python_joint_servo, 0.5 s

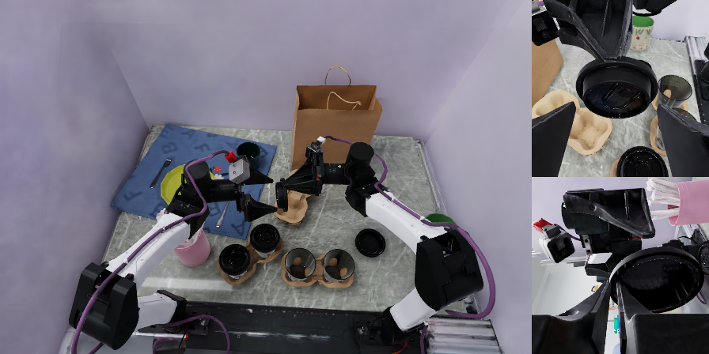R joints 22 96 64 28 -67 93, 294 4 300, 0 100 -2, -9 -2 -100, 9. L joints -20 74 47 23 60 1, 277 47 272, 17 -99 -2, -98 -17 3, 86. Camera -120 39 935, 56 3 -83, 5 -100 0
right.servo_j([0.391, 1.672, 1.117, 0.495, -1.170, 1.624])
right.gripper.move(0.009)
left.servo_j([-0.349, 1.294, 0.828, 0.408, 1.049, 0.011])
left.gripper.move(0.086)

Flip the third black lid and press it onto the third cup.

right.gripper.move(0.007)
left.servo_j([-0.392, 1.343, 0.851, 0.464, 1.022, -0.034])
left.gripper.move(0.087)
